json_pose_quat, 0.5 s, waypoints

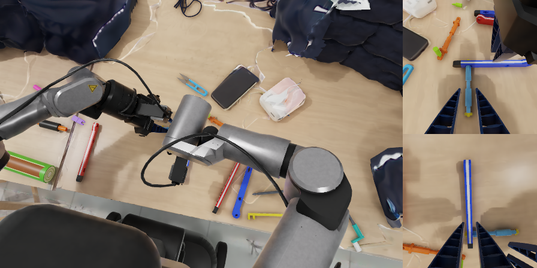R 323 -47 61, -1 1 -100, 0 100 1, 19. L 374 29 61, 0 -71 -70, -100 0 0, 24. Camera 189 -120 911, 21 6 -98, 26 -97 0
{"right": {"position": [0.323, -0.047, 0.061], "rotation": [0.003, -0.001, -1.000, -0.007], "gripper": 0.019}, "left": {"position": [0.374, 0.029, 0.061], "rotation": [0.271, 0.653, -0.653, 0.272], "gripper": 0.024}}

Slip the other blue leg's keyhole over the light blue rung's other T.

{"right": {"position": [0.261, -0.232, 0.061], "rotation": [0.170, -0.036, -0.985, -0.001]}, "left": {"position": [0.374, 0.033, 0.060], "rotation": [0.269, 0.654, -0.653, 0.270]}}
